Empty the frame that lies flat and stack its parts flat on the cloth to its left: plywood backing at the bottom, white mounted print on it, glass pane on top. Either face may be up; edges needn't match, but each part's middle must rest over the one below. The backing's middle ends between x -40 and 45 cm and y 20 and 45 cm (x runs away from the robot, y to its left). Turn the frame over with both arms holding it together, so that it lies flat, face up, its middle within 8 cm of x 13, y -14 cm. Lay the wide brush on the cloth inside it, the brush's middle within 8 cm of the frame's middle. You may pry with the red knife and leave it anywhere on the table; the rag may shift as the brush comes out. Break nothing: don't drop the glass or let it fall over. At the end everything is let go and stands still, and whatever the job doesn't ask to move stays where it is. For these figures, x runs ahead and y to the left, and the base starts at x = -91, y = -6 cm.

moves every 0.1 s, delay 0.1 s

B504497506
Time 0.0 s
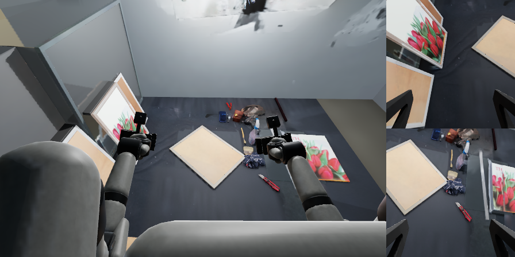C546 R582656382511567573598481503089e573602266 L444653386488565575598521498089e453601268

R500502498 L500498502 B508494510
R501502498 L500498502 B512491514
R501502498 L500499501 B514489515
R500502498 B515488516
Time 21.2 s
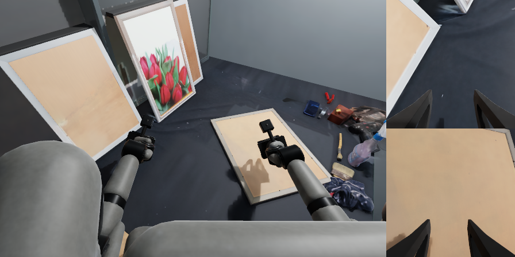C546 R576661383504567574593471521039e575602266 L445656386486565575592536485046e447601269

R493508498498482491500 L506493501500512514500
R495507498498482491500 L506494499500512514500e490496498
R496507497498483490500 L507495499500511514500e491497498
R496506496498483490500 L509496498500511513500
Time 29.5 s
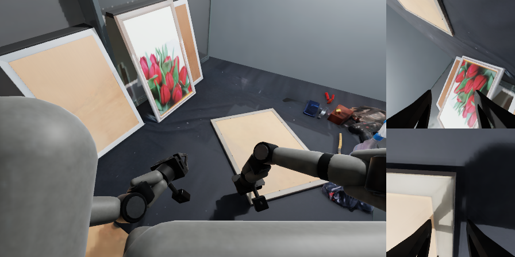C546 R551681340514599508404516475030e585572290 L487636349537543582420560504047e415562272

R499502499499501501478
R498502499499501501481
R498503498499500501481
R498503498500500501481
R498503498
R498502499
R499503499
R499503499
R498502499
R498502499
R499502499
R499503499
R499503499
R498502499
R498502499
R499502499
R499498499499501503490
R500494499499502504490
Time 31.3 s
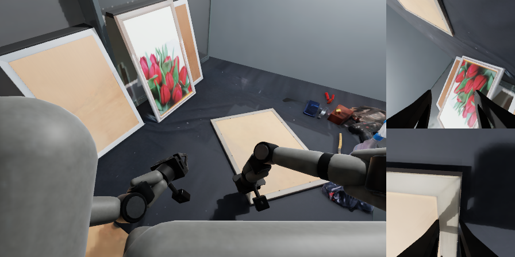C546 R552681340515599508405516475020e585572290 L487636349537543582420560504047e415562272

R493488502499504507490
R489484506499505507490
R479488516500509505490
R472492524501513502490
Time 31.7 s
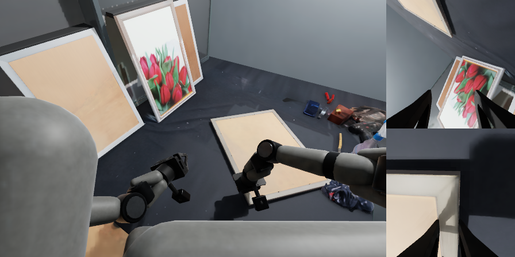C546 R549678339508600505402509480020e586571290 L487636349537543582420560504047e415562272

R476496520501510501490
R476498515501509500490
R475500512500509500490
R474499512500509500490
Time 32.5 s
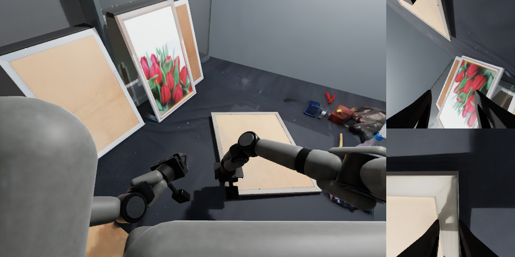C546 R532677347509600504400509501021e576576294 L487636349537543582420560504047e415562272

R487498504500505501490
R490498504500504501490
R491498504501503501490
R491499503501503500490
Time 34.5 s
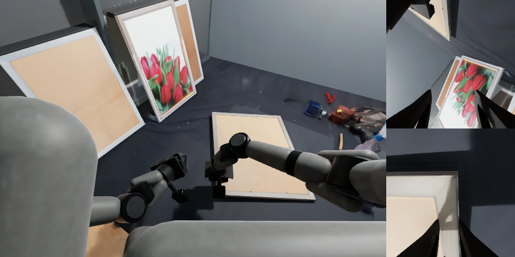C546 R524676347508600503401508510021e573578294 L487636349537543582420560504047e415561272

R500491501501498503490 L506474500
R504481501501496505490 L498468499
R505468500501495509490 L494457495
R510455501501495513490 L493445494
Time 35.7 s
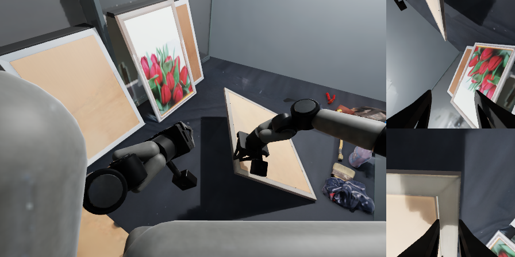C546 R536636347462592506408462505020e602556284 L492593338537545581420560504047e409529262

R522475500500499508490 L516492496502499501500
R526468500500499511490 L523495487
R518479500501500506490 L519494491
R518481499501500506490 L523498492e509505521
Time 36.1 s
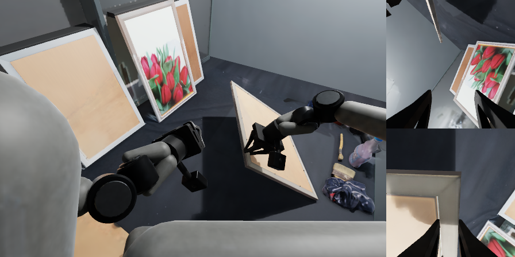C546 R543627347452587506413451505020e607550280 L497591336536544582419559503047e410530265

R521478499500499509490 L529503490e514511531
R526473499500499511490 L538503488
R517486498500500506490 L524499494
R515491498500500504490 L523507491
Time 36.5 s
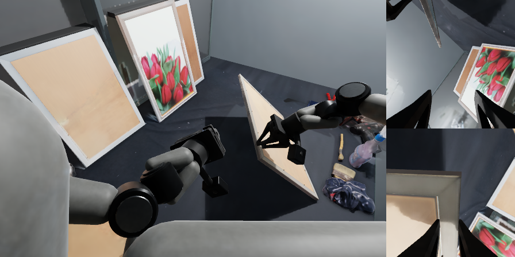C546 R551618347442581507419441505020e610546277 L509590331536543583420560504047e415534275

R517489498500499505490 L526512492
R520484498500499507490 L538515487e528529537
R513489499500500505490 L527509491e522517527
R511492499500500503490 L526509493
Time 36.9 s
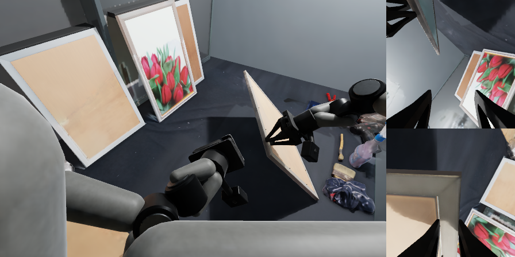C546 R556613347436576507424435504020e611545275 L519594327536545582420559503047e422543284

R512492498500500504490 L528510496
R514489498500499505490 L537514492
R510492499499499503490 L526510493
R507494499499500503490 L525510495e527517516
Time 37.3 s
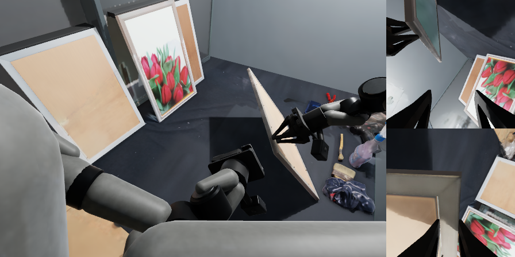C546 R560610346432573508427432503020e612545273 L529598325536544582419559504047e431552292

R508495499 L527515496e533521517
R509493499500500503490 L537516492500501499500
R508495499 L526509493
R506496499 L524511496
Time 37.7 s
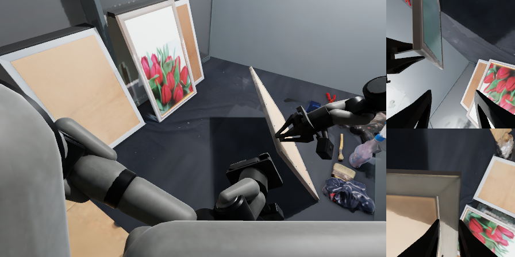C546 R562609346430571508429430504020e613545273 L540604323536544582420559503047e442560297

R505497499500499502490 L528516497e531520507
R506496499 L535519496e538522506
R504497500 L526510495
R502497499 L523514496
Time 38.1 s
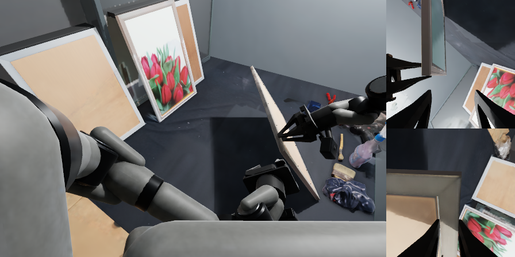C546 R563608346429570507430429503020e613545273 L550609322536543583420560504047e453567299

R502498500 L527519499
R502498500 L533522499e535519498
R502498499 L525512497e527509501
R503498499 L524511500
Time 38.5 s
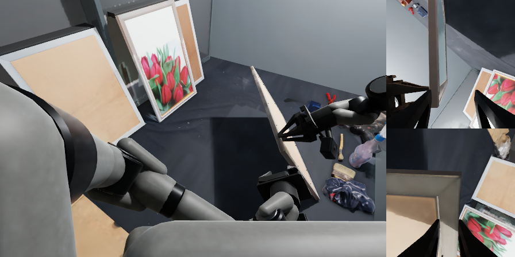C546 R563608346429570507430429503020e613545273 L559616322535544583419559503047e463574298

R501498500 L527518502
Re501505498 L530521503
Re501506498 L525511500
R500502499 L520509503e519505497
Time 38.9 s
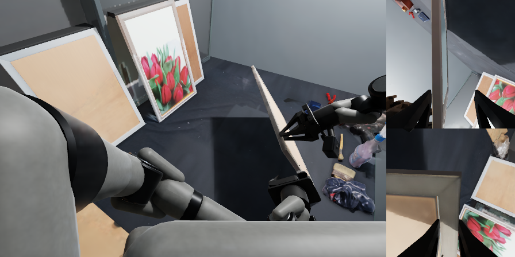C546 R564607346429570507430428503020e613546273 L568623323535544583419559502047e471578296

R499503499 L517511507e517504498
R499503499 L515508508
R499503499 L513507505
L511505506
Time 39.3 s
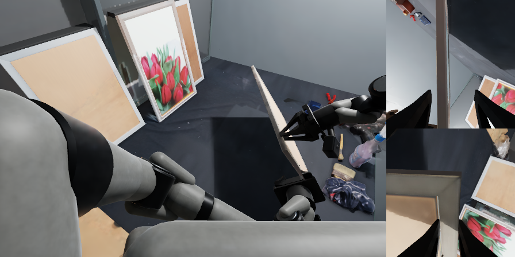C546 R564607346429570507430429503020e613546273 L573627326535544582420559502047e476580295

L509505503
L509505502
L508505503
L508504504
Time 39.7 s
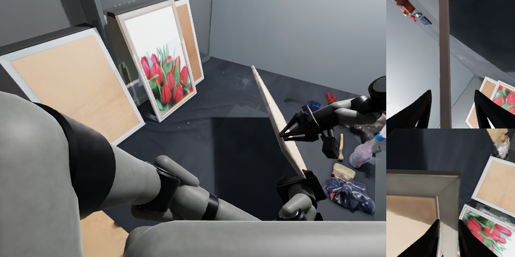C546 R564608346429570507430428503020e613546272 L576629327535544583420559502047e478581294

L508504503
L506503501
L504501500
L504500500
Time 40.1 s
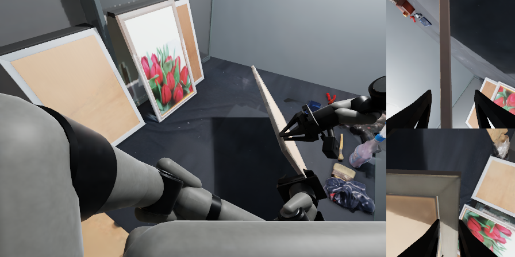C546 R564608346429570507430428504020e613546272 L577630328535544583420560502047e480582293

L503500500
L503500500
L503501500
L502501500
hold
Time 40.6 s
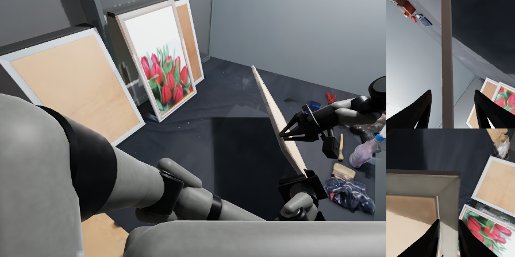C546 R564608346429570507430428503020e613546272 L578630328536544582420560503047e480582293

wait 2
L505504507500499500489
L508507515500499501489
L509506516500500500495
L509505512
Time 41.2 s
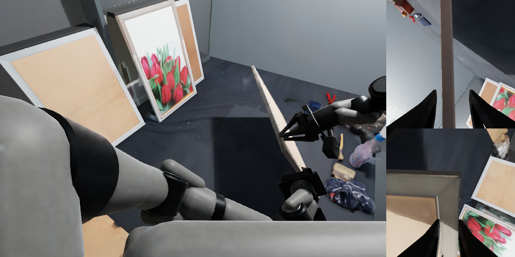C546 R564608346429570507430428503020e613546272 L580631333535544583420559502036e482583292

L507505509
L503503505
L502503504
L503504505
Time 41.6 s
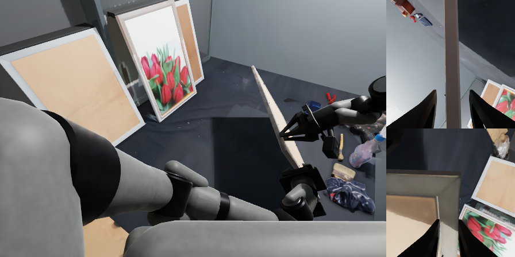C546 R564608346429570507430428503020e613546272 L582633336536544583420560503036e484583291

L502505506
L503503505
L503504506
L502504506
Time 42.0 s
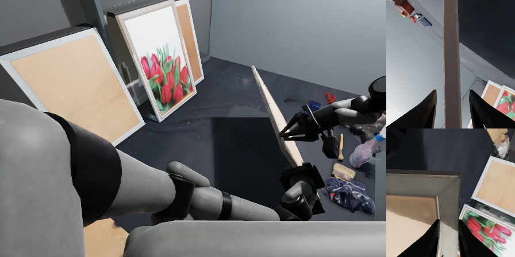C546 R564608346429570507430428503020e613546272 L583634338536544583420560503036e486584291

L501502502500500500465
L501501500500500500465
L501501499500500500480
L500501499500500501487
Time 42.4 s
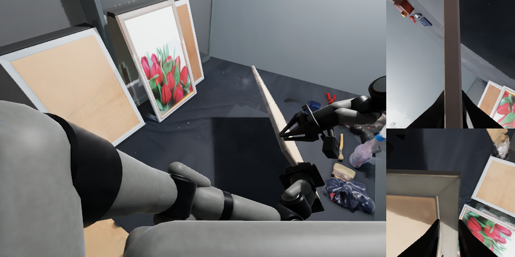C546 R564608346429570507430429503020e613546273 L584635340535544583420560503014e486584291

L500501499500500501487
L500501500500500500487
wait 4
R503501504500501497540
R506501509500501494540
R505502514501500487540
R501509512500499482521
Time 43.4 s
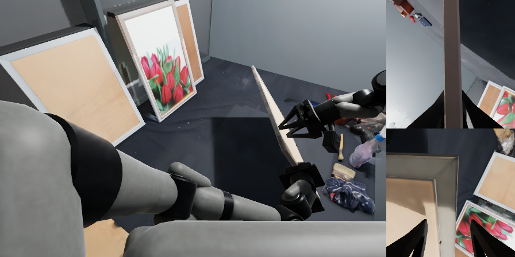C546 R566605350434574510426433503054e612544274 L584635340535544583420560503014e487584291

R497509511500499482508
R499508513501500481500
R501508511501500480500
R501509511501500481500
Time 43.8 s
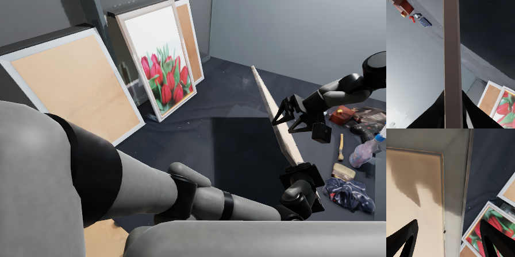C546 R566607355456589511411455502068e609540279 L584635340535544583420560503014e487584291

R501509511501500481500
R501510510501500481500
R500510509501500481500
R502510509501500480500
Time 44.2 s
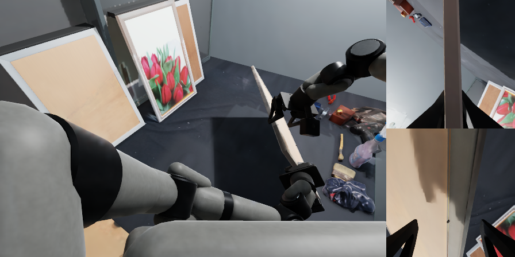C546 R567608361481597513402481502068e605536284 L584635340535544583420560503014e487584291

R502511507501500480500
R501510508501500481500
R502511507500500481500
R502511506500500480500
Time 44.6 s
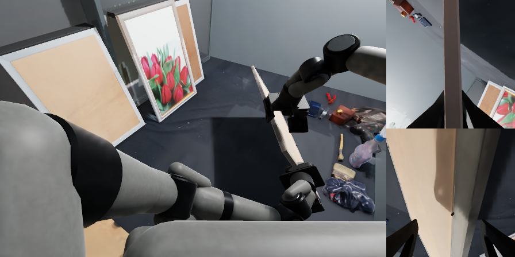C546 R568610366509598516400509502068e600535289 L584635340535544583420560503014e487584291

R502512505501499480500
R502512505501499481500
R504512503501500480475
R505512502501500479475
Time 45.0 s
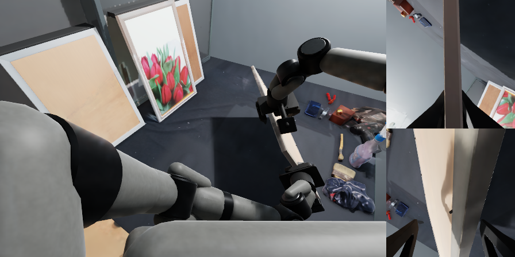C546 R569612369535592517406535503062e594536294 L584635340535544583420560503014e487584291

R503511500501499481487
R504511499501500482500
R504509498500500489500e487496507
R502507498499499496500e492494503
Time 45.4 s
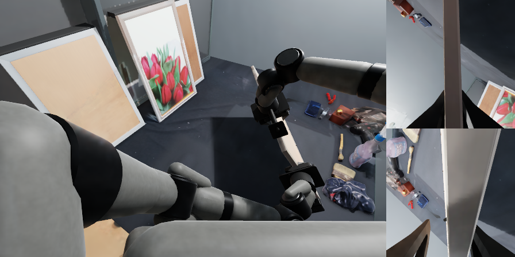C546 R570614369556581519417556504041e589537298 L584635340535544583420560503014e487584291

R502502500
R502503499
R502505498
R502506498
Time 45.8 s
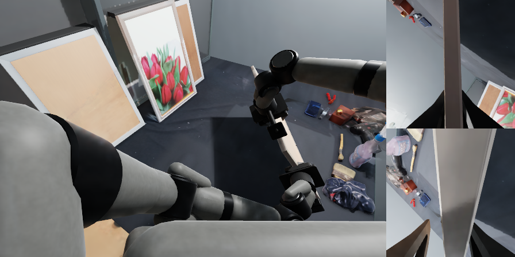C546 R570614370557580519419558503041e587535299 L584635340535544583420560503014e487584291

R502505497
R501503498
R500503499
R500503499
R501502499
R501502499
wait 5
R500501500500500500460
R500501500500500500460
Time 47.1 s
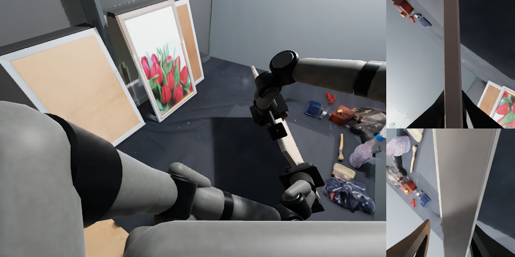C546 R570614369558580519419558503033e587535299 L584635340535544583420560503014e487584291

R500501500500500500475
R501500500500501499488
R501500500500501499488
R502500500501500499488
R503499500
R502500500
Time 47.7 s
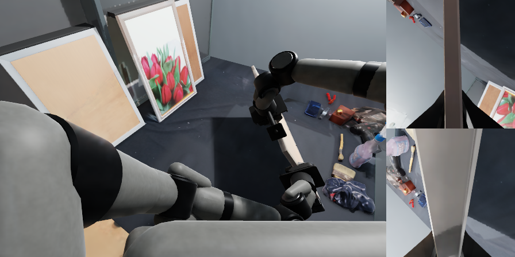C546 R569615369557580519418558503013e587536299 L584635339535544583420560503014e487584291

hold
hold
R507493502500501504490 L502495502500500504490
R514486504500501508490 L505490503500500508490
R517481505500501511490 L505486506500501511490
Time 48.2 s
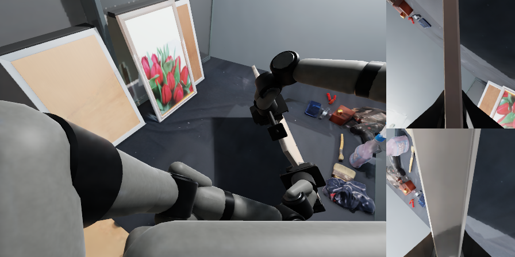C546 R571614369555581519417556503013e588535298 L585634339534545582418557502014e487583291

R516478506500502511490 L504483507501501511490
R514475507500501512490e508483492 L503478509502501511490
R512471509500501513490 L500475511502501512490
R509464513501502514490 L495469514502502513490
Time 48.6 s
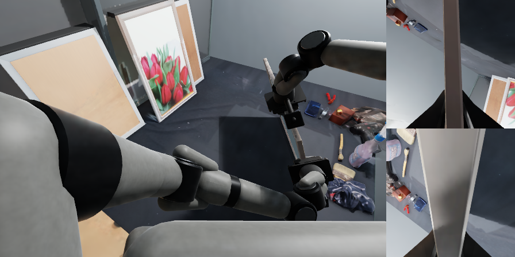C546 R577606371542589517409541506013e592529295 L586628341529551581410543505014e488575297

R505460515502502515490 L491464518502503514490
R497460519503503516490 L482463522504504514490
R489461522504504517490 L474467526505504514490
R479472521504504515490 L466479528504503513490
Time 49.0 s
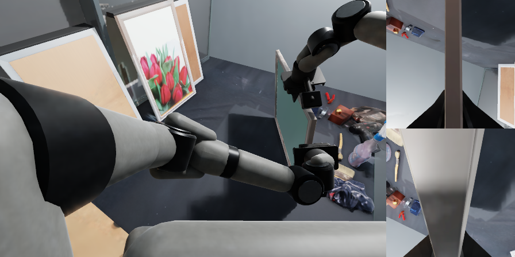C546 R582594376525596516404523513013e593525294 L583616344525555579404524513014e485563304

R472480521504503513490 L462488528504503511490
R471485519504502512490 L463494527504502509490
R469486518504502511490 L462495527504502508490
R468487517503503510490 L462495525503502507490
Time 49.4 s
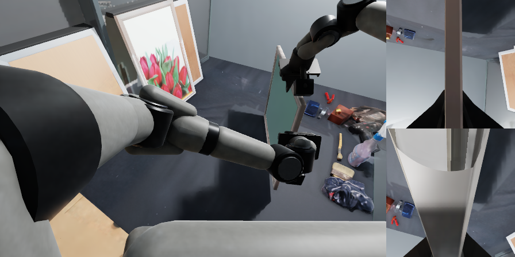C546 R576591382513598517403509521013e589526297 L571613351522556580403509520014e475553308

R467487517504503510490 L461495525503503506490
R464487517504502509490 L460496524503502506490
R463487516504502509490 L459496523503502506490
R464487515504502509490 L460496522503502506490
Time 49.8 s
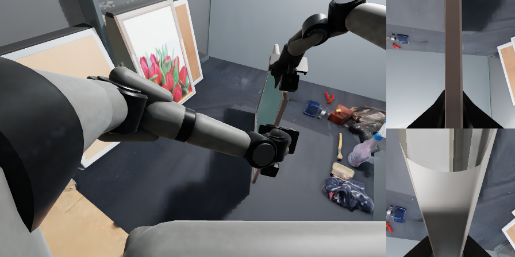C546 R568591387505598519404499528013e586527300 L558613357522556579404500527014e465546309

R464488514504502508490 L459496522503502505490
R464488514504503507490 L459496521503502505490
R463488514503502507490 L459496521504502505490
R462488513503502507490 L459496521504502505490
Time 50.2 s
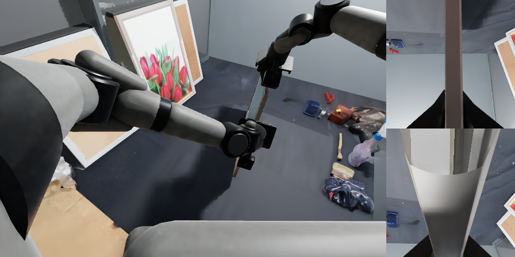C546 R557591392499598521406492534013e583528302 L545613362524556579406493533014e457539308

R461488513504502507490 L459496520504502505490
R462488512504502507490 L458496520504502505490
R461489512504501507490 L458497519503502504490
R461489512504501507490 L458497519503502505490
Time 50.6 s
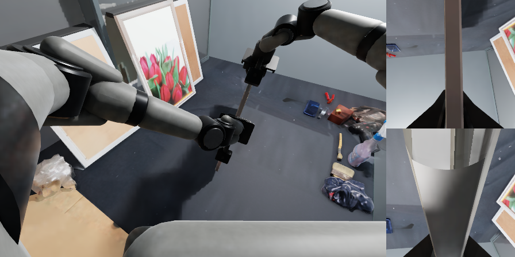C546 R547591395495597523409486539013e579530305 L532613368525556579408487538014e449534305

R463489512504502507490 L458497520504502505490
R463490511504502507490 L458497520504503505490
R462490511505502508490 L457497520505503506490
R461490511505502508490 L457497519505502506490
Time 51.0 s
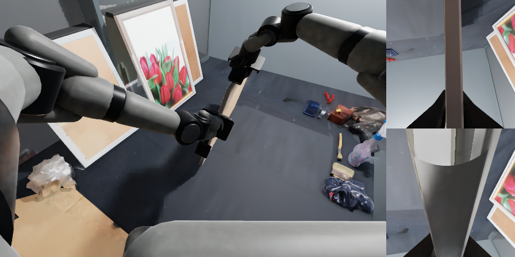C546 R536592399491596526413480544013e575532307 L518614373527555579412481543014e444530302

R461491510505501508490 L457497519505502506490
R462492509506501508490 L457498518505502507490
R462492509506502509490 L457498518505503507490
R464495506507502510490 L458501517506503508490
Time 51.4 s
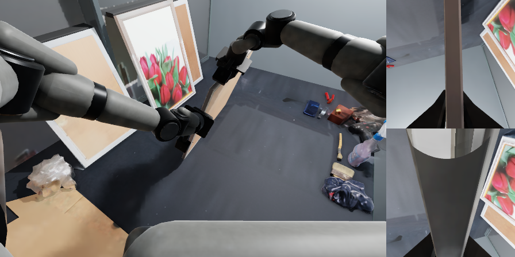C546 R526594402485594530417472549013e572536308 L504615378527554580416472547014e440527299

R465498505509502511490 L457502516507503510490
R469497503508501511490 L464502513507502509490
R479506499509500512490 L474510509507502509490
R486515496510501514490 L481520506508503511490
